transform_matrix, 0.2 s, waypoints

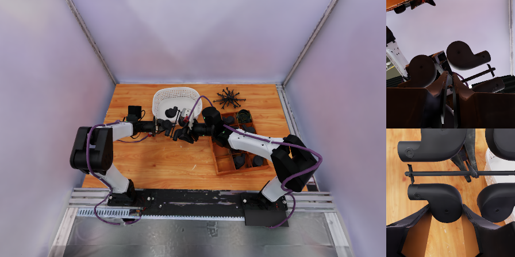R 271 73 159, 19 92 -35, 98 -19 3, 40. L 317 122 158, 17 -94 -29, 95 8 32, 3. Camera -110 -2 853, 51 3 -86, 2 -100 -2
right matrix: 0.037 0.981 0.190 0.271 0.352 -0.191 0.916 0.073 0.935 0.033 -0.352 0.159; gripper: 0.040
left matrix: 0.276 0.945 0.175 0.317 0.326 0.079 -0.942 0.122 -0.904 0.317 -0.286 0.158; gripper: 0.003

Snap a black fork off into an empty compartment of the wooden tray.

right matrix: 0.037 0.981 0.190 0.270 0.352 -0.191 0.916 0.071 0.935 0.033 -0.352 0.157; gripper: 0.000
left matrix: 0.275 0.945 0.175 0.316 0.326 0.080 -0.942 0.122 -0.905 0.316 -0.286 0.158; gripper: 0.000
